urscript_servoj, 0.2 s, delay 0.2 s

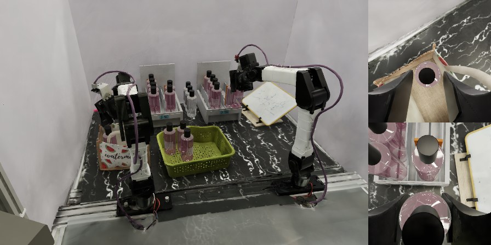R joints 18 96 82 -19 14 9, 467 -188 221, 85 2 -53, 3 -100 1, 50. L joints 8 77 63 -36 -40 -35, 314 442 193, 40 70 -59, 86 -50 -1, 43. Camera -653 264 776, 83 -14 -54, -16 -99 0
servoj([0.3172, 1.6770, 1.4360, -0.3395, 0.2428, 0.1524]) # right
rq_move(111) # right
servoj([0.1366, 1.3519, 1.1068, -0.6253, -0.6997, -0.6145]) # left
rq_move(133) # left

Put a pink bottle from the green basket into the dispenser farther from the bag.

servoj([0.3043, 1.7352, 1.5175, -0.3573, 0.2354, 0.1530]) # right
rq_move(228) # right
servoj([0.1360, 1.3495, 1.1094, -0.6226, -0.6993, -0.6163]) # left
